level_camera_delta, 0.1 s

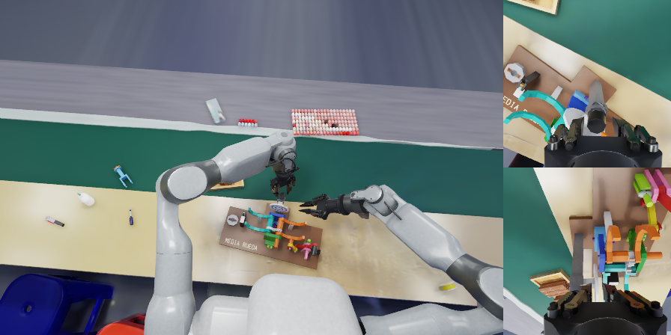R 204 1044 344, -68 72 17, -24 0 -97, 19. L 135 1053 403, 9 98 -19, 92 0 40, 45. Camera 1256, 1 90 45, 100 -1 0

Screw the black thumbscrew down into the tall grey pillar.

R500500500500500500501 L498500499500481501501
